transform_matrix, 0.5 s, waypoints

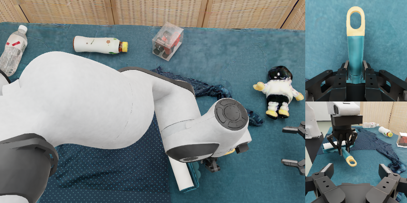R 328 -416 142, 14 94 -31, 99 -14 0, 85. L 300 -203 63, 0 0 -100, -93 -36 0, 24. Camera 87 -69 867, 43 4 -90, 9 -100 0
right matrix: 0.043 0.990 0.136 0.328 0.306 -0.143 0.941 -0.416 0.951 0.002 -0.309 0.142; gripper: 0.085
left matrix: 0.360 -0.933 -0.001 0.300 -0.933 -0.360 -0.002 -0.203 0.002 0.002 -1.000 0.063; gripper: 0.024

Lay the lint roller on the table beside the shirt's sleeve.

right matrix: 0.043 0.990 0.136 0.328 0.306 -0.143 0.941 -0.416 0.951 0.001 -0.309 0.142
left matrix: 0.463 -0.886 -0.001 0.307 -0.886 -0.463 -0.001 -0.116 0.000 0.001 -1.000 0.155; gripper: 0.000
